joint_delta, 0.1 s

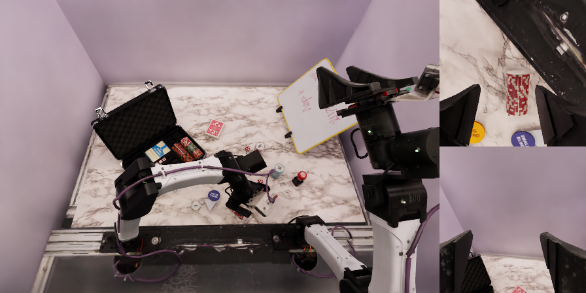R joints 6 47 86 -14 -9 19, 218 -240 580, 87 26 42, 38 -89 -24, 83. L joints -68 111 87 -47 35 58, 97 -112 92, -42 -47 -78, -74 67 0, 66. Camera -135 12 889, 51 -3 -86, -2 -100 2

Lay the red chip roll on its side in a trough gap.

L507485481500500507499
